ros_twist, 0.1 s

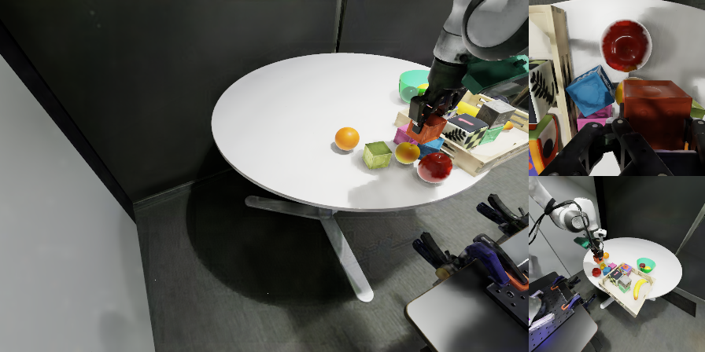R 465 -19 138, 2 -1 -100, 7 100 -1, 49. Camera 151 536 529, 65 -25 -71, -43 -90 -8

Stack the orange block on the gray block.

twist: {linear: {x: -0.003, y: -0.089, z: 0.025}, angular: {x: 0.00, y: 0.00, z: -0.04}}
gripper: {position: 0.008}
